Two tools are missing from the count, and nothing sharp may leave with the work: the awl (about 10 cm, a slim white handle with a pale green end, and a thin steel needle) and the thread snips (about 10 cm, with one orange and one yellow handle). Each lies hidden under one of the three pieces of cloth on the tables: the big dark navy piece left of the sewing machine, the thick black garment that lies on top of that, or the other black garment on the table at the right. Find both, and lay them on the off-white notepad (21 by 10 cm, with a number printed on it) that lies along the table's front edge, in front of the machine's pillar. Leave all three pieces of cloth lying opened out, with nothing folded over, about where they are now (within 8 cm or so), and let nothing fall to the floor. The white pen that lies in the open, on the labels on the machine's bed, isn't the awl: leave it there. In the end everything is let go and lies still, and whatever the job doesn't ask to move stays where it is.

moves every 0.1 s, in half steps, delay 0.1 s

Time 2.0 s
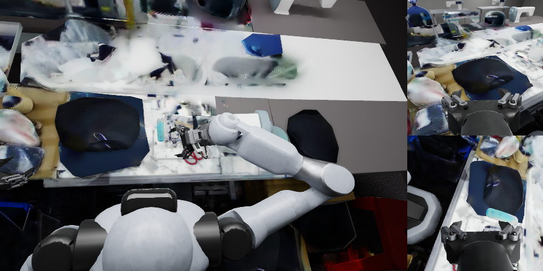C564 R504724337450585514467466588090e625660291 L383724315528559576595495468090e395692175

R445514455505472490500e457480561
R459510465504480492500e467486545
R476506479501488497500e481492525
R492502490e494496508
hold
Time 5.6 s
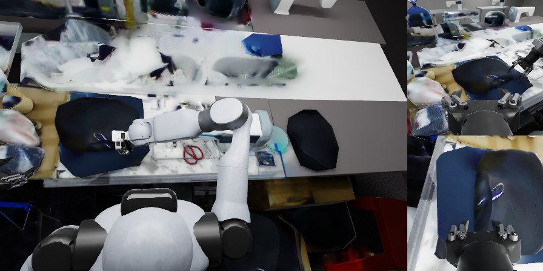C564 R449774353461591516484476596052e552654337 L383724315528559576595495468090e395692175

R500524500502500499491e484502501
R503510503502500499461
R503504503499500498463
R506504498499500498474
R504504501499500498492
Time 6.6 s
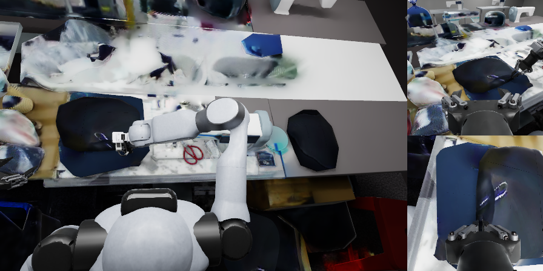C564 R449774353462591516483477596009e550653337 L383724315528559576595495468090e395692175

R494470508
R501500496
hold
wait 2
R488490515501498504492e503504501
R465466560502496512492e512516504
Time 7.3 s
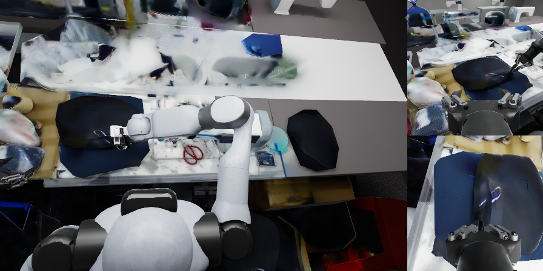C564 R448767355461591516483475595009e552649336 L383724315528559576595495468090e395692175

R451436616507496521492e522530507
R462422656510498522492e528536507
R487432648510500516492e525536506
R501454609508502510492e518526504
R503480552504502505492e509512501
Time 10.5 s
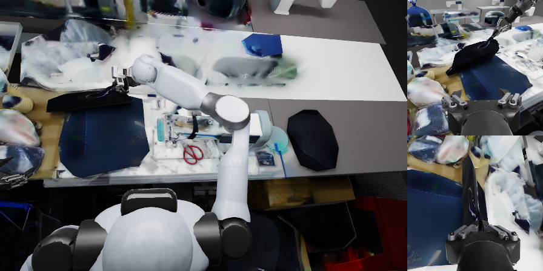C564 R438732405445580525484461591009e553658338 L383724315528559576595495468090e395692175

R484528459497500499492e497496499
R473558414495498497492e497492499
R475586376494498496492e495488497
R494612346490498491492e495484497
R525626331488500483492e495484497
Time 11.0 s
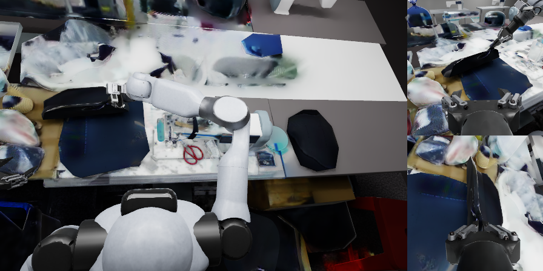C564 R434745389446581523485464592009e553656337 L383724315528559576595495468090e395692175

R554624334487502479492e495484497
R570610350489502479492e497486497
R574586382494502481492e499488496
R552552423496500487492e499492498
R524520464497498492492e499494498
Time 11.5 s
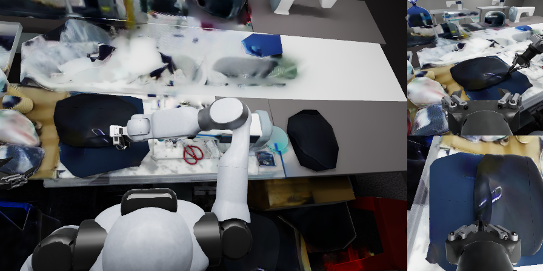C564 R447771355460590517484475596009e552653337 L383724315528559576595495468090e395692175

R506502494
hold
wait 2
R501506497
R501512496
R500518494
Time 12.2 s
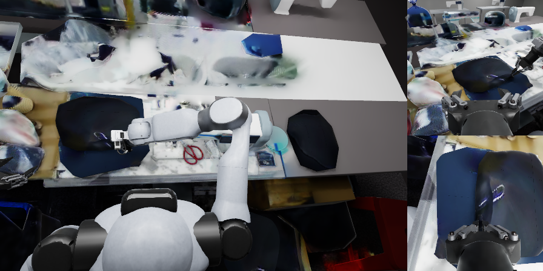C564 R448773353462591516483476596009e552653337 L383724315528559576595495468090e395692175

R500520494
R501522496
R500522500e488504502
R501514502501502502518e489498499
R501504502500502500518
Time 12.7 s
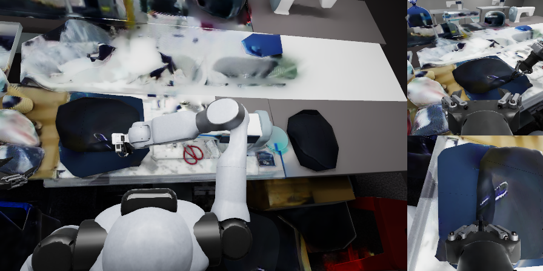C564 R449778351462591516483476596009e550655337 L383724315528559576595495468090e395692175

R501500502500500500515
R498500501500500500505
hold
hold
hold
R501452502500500500518
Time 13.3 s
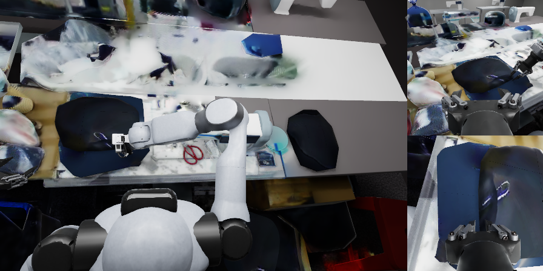C564 R449778352462591516484476596025e550654337 L383724315528559576595495468090e395692175

R500404500500500500518
R494420502503498501513
R497472497
R503504490
R502502493
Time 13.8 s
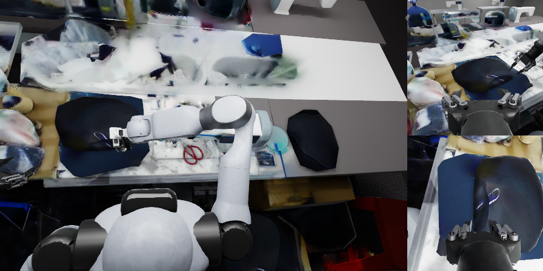C564 R448766353462591517484475595042e552647335 L383724315528559576595495468090e395692175

R503502495
R501502496
hold
hold
R511498488498500501500e508490497
R538490456493496498500e521464487
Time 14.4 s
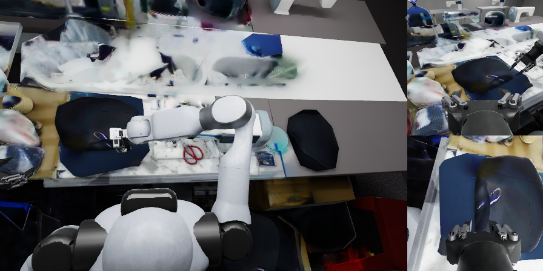C564 R449766351462591516483476596042e553645334 L383724315528559576595495468090e395692175

R571478417488494496500e539434472
R596472385485494494500e549414458
R604472372484496495500e551414451
R594476384485498494500e545426451
R563482424490500497500e528452465
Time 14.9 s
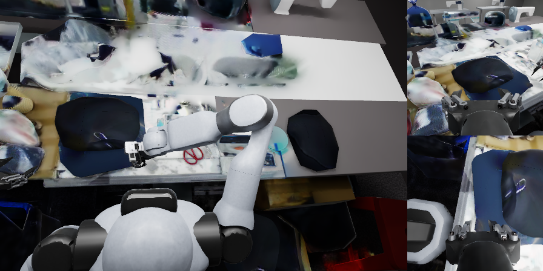C564 R468761328465593504479488597042e561631327 L383724315528559576595495468090e395692175

R527492468e513478483
R507496496
hold
R499498503
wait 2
L504500505e497500503
L517504518500504500500e485500511
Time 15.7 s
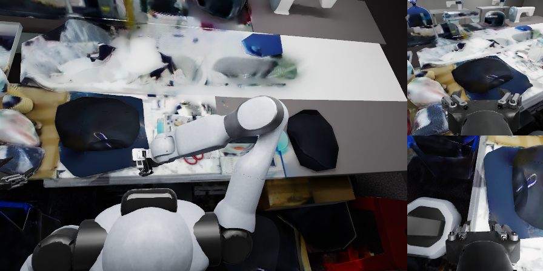C564 R474759321465594501479491597042e564626323 L383724315528559576595495468090e394692175

L540508537499510498500e467502526
L560510553501516497500e450502540
L581514565501522497500e438500555
L600518572500526500500e428496569
L619522572498528501500e423490583
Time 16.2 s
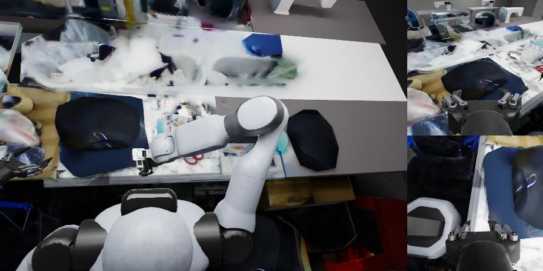C564 R474759321465594501479491597042e565626323 L396727327537558572590495458090e384692185

L634526565497530503500e421484596
L643532555495534504500e421476609
L649540540492534507500e425466622
L647548524489534512500e433454632
L642556503489534516500e445442637
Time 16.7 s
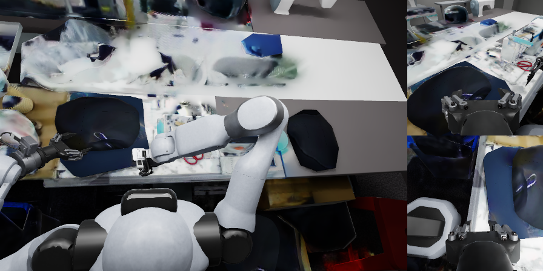C564 R474759321465594501479491597042e565626323 L429734341552563558576496436090e365686211

L626566485488534521500e457430641
L603574467487532525500e472420641
L578578457487528532500e488412639
L554582446486526534500e504406636
L516580442488524540500e520396626
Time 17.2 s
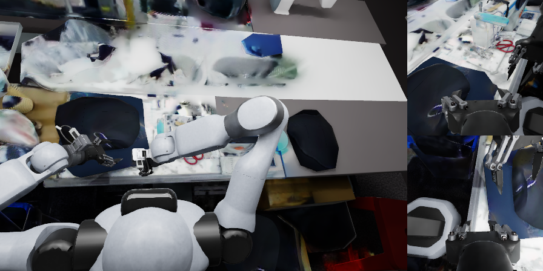C564 R474759321465594501479491597042e565626323 L454752336548579537557503418090e358667245

L486576446491522543500e534396613
L463568447491518543500e545398603
L440556453493514542500e554402590
L423542460496512544500e559408573
L418530469499510540500e561418562
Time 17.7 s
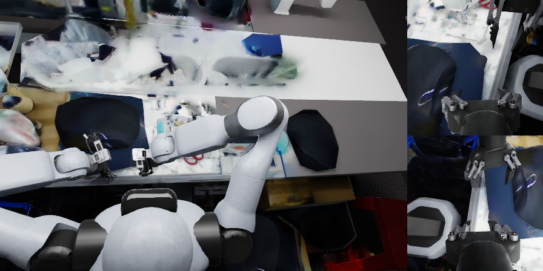C564 R474759321465594501479491597042e565626323 L446768325520594526540516410090e367642272

L418518475500508538500e560428552
L422510482500506532500e555438538
L433502489501506527500e548452528
L449498492500504519500e535466518
L470498493499502511500e520480510
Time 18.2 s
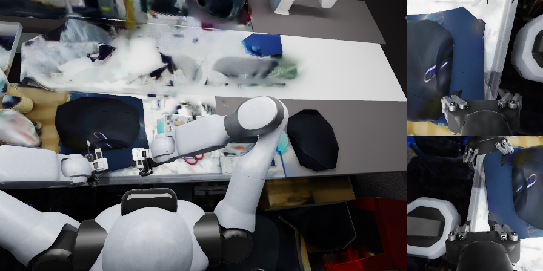C564 R474759321465594501479491597042e565626323 L428772320495596526529526408090e380627283

L487498498e510492503
hold
hold
hold
hold
L500512500500500500472
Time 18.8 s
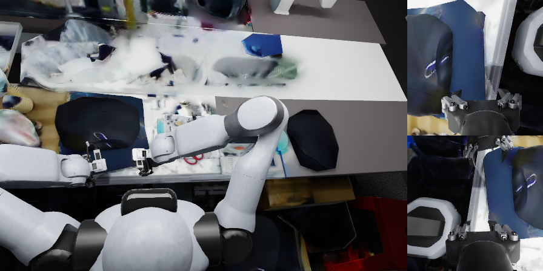C564 R474759321465594501479491597042e565626323 L425771320491596526528527408090e383625284

L500524500500500500472
L500530500500500500480e536500551
L501530502500500500469e550494559
L494532500499500503473
L496530499499498503481
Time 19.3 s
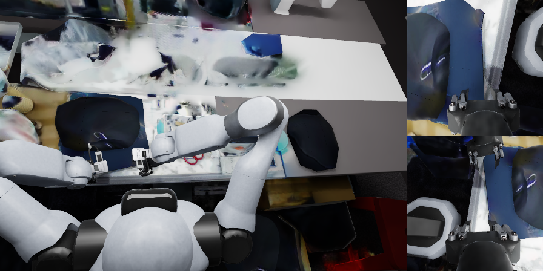C564 R474759321465594501479491597042e565626323 L425777320492596526528527408049e388625292

L498526501e537504542
L501522502e546496543
L496512501501502502464
L496506499500500500464
L497502499500500500475
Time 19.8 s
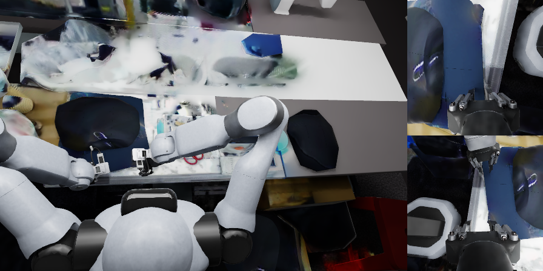C564 R474759321465594501479491597042e565626323 L425782320491596526528527408018e394627300

L498502501500500500491
L498500501500500500492
L500500500500500500492
L499490503
L497478505
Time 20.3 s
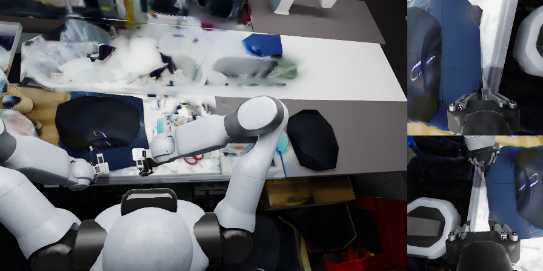C564 R474759321465594501479491597042e565626323 L425782320491596526528527408010e394626299

L497468510e527458487
L497468510e534454488
L497468510
L498468507
L498468507
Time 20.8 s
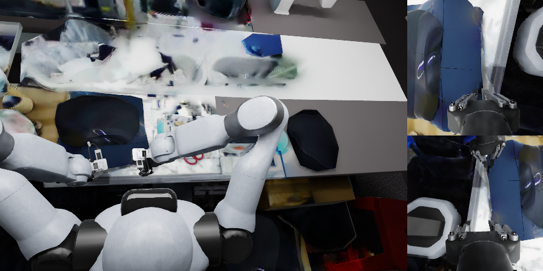C564 R474759321465594501479491597042e565626323 L425775322491596526528527408010e399618296

L498472507e521466482
L497484505e521478493
L498494501
hold
hold
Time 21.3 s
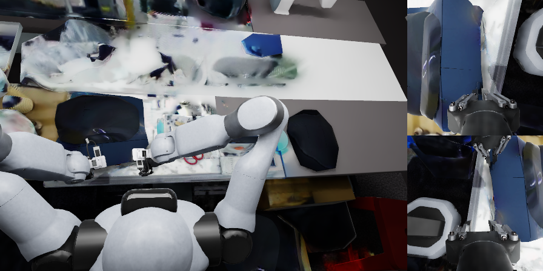C564 R474759321465594501479491597042e565626323 L424771323491596526528527408010e401613293

hold
L498496511e503496497
L490486539e510488492
L478472577e519476487
L464450613e525468481
L459432630e530464477
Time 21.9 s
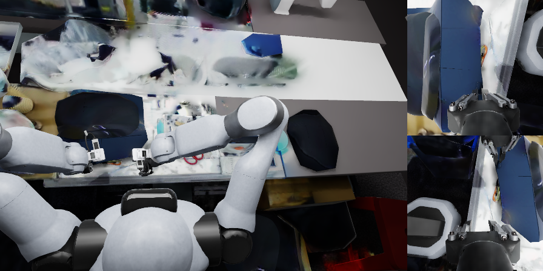C564 R474759321465594501479491597042e565626323 L422768330492597524528525407010e404610291

L460414632e532464475
L464408620e528468476
L471416596e522474478
L481442563e514484487
L491472530e506494494
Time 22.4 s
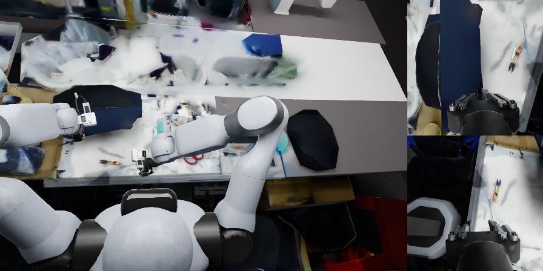C564 R474759321465594501479491597042e565626323 L415750355491596525528526408010e410603286

L497492510
L499498504
L499498504
L499498504
hold
hold
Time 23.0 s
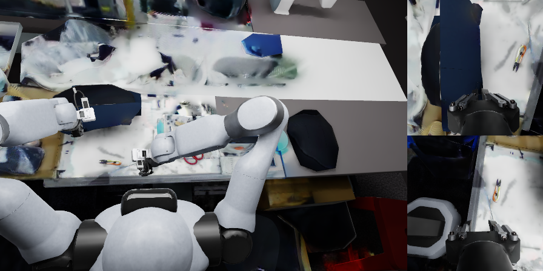C564 R474759321465594501479491597042e564627324 L414748357491596526528527408010e411602285

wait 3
R482506508499504503500e493514511
R441522531494514508500e484554535
R396542554488524515500e474604560
R376554565485532518500e469634563
R389556559484534516500e471632552
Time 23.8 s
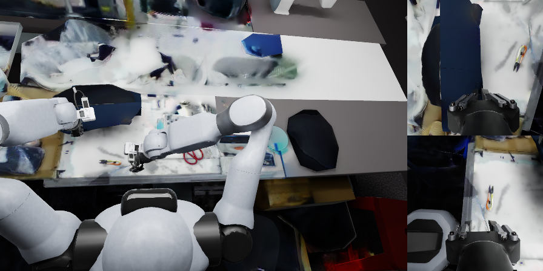C564 R460765328459591501492495600042e562637330 L414747358491596526528527408010e411602285

R426542538489524510500e481594530
R467520520495512504500e491544511
R490502508
R496498501
hold
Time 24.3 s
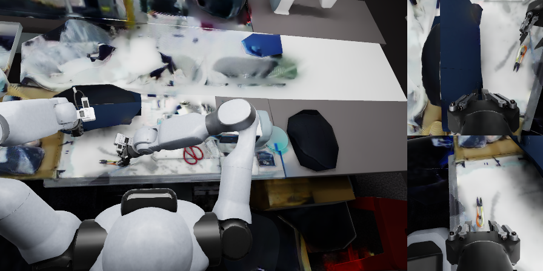C564 R448771334454589501506502600042e557655337 L414747358491596526528527408010e411602285

hold
R484526501
R469552502
R469560502
R480544505
R485530505
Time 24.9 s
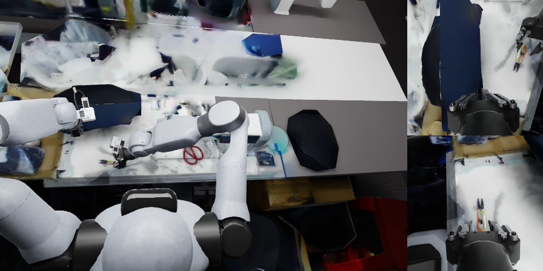C564 R443780334454589501506502600042e552661338 L414747358491596526528527408010e411602285

R493514504500500500460
R497506503500500500460e503512501
R501502502501500502468e506508500
R501500502501500502482
R503500501500500500482
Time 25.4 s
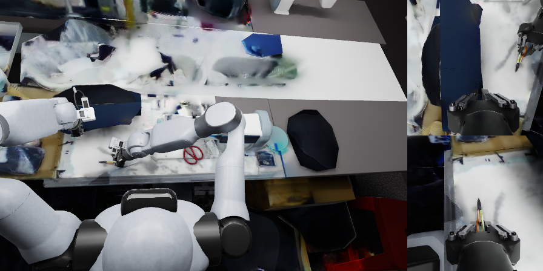C564 R441782334454589501506502600018e551663338 L414747358491596526528527408010e411602285

R502502499500500500482
R511458494
R522412490
R511428496
R499472498
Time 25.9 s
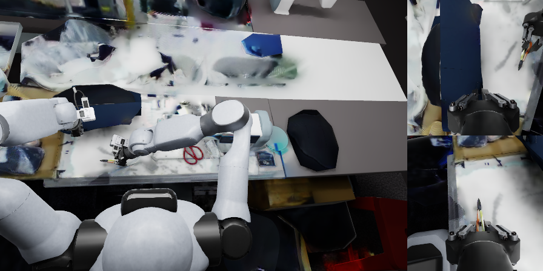C564 R444773334454589501506502600019e555658338 L414747358491596526528527408010e411602285

R501500496
hold
hold
R503500497501496497490e497496499
R515498495505490496490e499484496
R530496496511482494490e504468492
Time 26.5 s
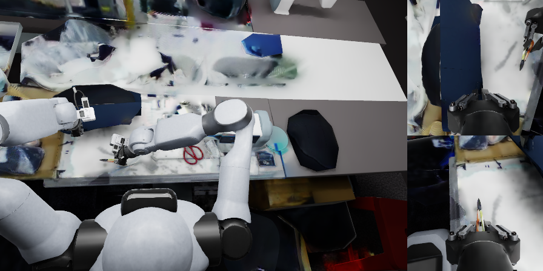C564 R445771333454589501504501600019e556655337 L414747358491596526528527408010e411602285

R549494494516474492490e509454489
R568492494521468489490e513442483
R587492490522462484490e515432476
R603492486522456478490e518424471
R621490489523454473490e518420465
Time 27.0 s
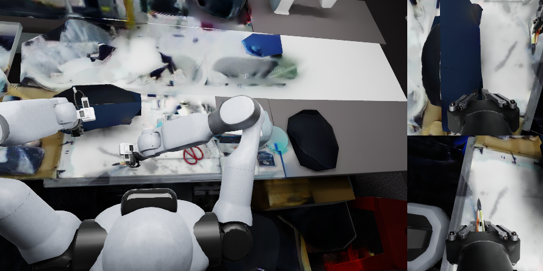C564 R461770332463593505475485596019e558642333 L414747358491596526528527408010e411602285

R633486489522454471490e519416458
R644484489521456470490e521416451
R649480490520456466490e522420446
R649476490518458465490e521426444
R645472493516464465490e521430442
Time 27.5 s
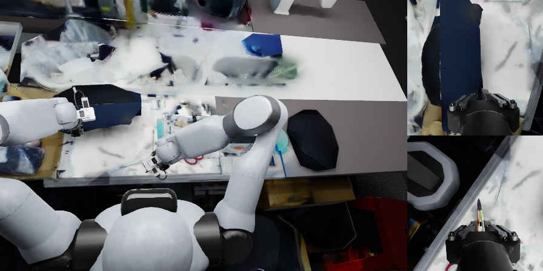C564 R495766330486598513435481573019e563623322 L414747358491596526528527408010e411602285

R637470494514468468490e518438441
R622468493513472468490e517446444
R607468493509476471490e517456450
R585472496507482478490e515464457
R562478496506488485490e512474466
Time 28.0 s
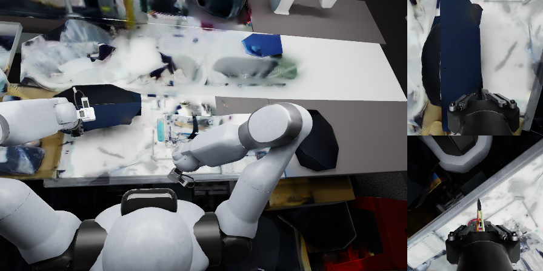C564 R526759329508597524414495552019e567609309 L414747358491596526528527408010e411602285

R537486496503492490490e506486479
R516494497e504494492
R504498499
hold
hold
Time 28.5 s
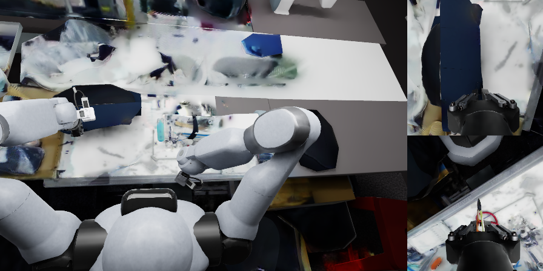C564 R533757329513596526412499547018e569606305 L414747358491596526528527408010e411602285

hold
R506502500498504501490e504500499
R525506504494516502490e518502496
R550512511487534506490e535504490
R569516517482550510490e551504483
R585518520480562517490e562508477
R591518520479570524490e572512469
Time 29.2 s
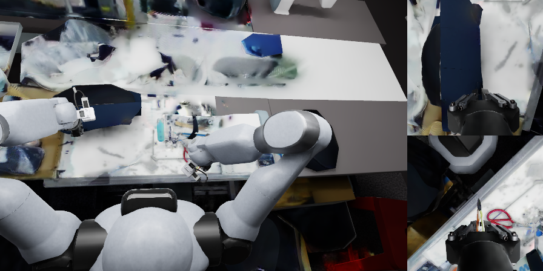C564 R543760328512599511427501569018e576607302 L414747358491596526528527408010e411602285

R597518524481576530490e580516467
R600518527482580534490e581524464
R606518527488580538490e580528462
R611518530494578538490e577532459
R617518528499574534490e573534460
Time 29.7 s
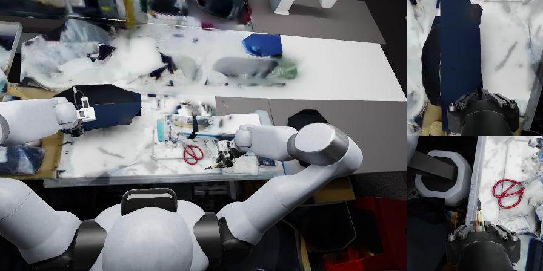C564 R565764332480598495485502599018e596613294 L414747358491596526528527408010e411602285

R620518525502566531490e566536463
R615516516505558526490e556534466
R604514509506548519490e543530471
R582512504506534513490e531522479
R554508503504520507490e519514487
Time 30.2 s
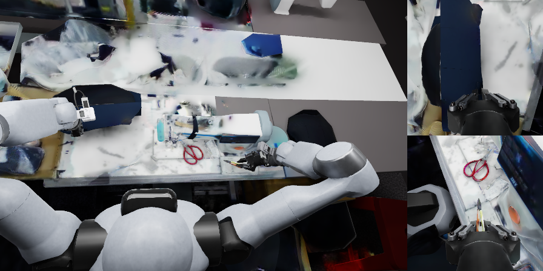C564 R589768335458590513534503594019e610620285 L414747358491596526528527408010e411602285

R527502504503508501490e506506494
R510498505
R504498505
R503500503
R503500503
R503500503
R503500503
hold
